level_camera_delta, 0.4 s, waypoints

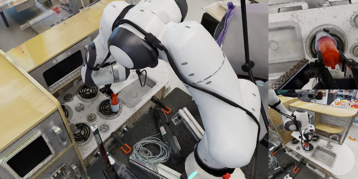R -100 943 729, -1 100 -1, -74 -2 -67, 31. Camera 1077, 0 78 63, 100 0 0

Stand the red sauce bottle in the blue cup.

R496522508502499499469
